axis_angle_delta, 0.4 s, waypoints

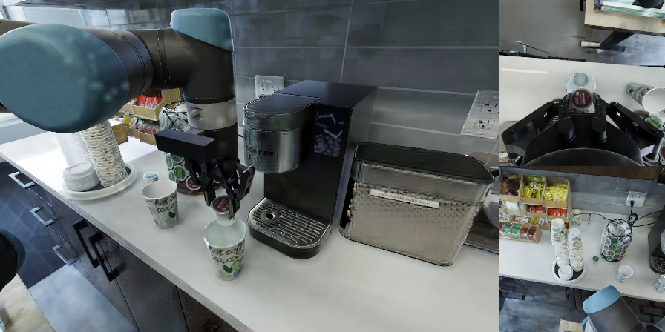R 434 -280 182, 1 1 -100, -10 100 1, 43. Camera 169 -544 457, 71 52 -48, 58 -81 -3

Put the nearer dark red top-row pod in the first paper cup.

position: -0.4 -0.5 -0.3; rotation: -0.63 0.63 -0.45 1.3; gripper: 2.0
